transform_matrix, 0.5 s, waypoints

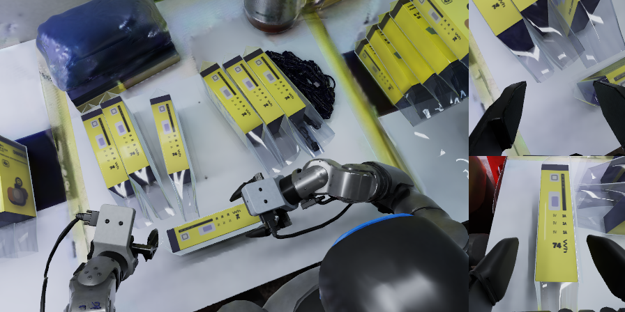R 174 73 124, -3 80 -60, 100 3 -1, 66. L 215 260 140, 52 -26 -81, -48 -88 -3, 65. Camera 90 117 762, 29 -11 -95, -35 -94 0
right matrix: -0.009 1.000 -0.027 0.174 0.596 0.027 0.802 0.073 0.803 -0.009 -0.596 0.124; gripper: 0.066
left matrix: 0.704 -0.479 0.524 0.215 -0.404 -0.877 -0.259 0.260 0.584 -0.029 -0.812 0.140; gripper: 0.065

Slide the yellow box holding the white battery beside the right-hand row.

right matrix: 0.002 1.000 -0.024 0.175 0.598 0.018 0.801 0.073 0.801 -0.016 -0.598 0.124
left matrix: 0.618 0.106 0.779 0.286 0.064 -0.994 0.084 0.278 0.783 -0.002 -0.621 0.123; gripper: 0.066
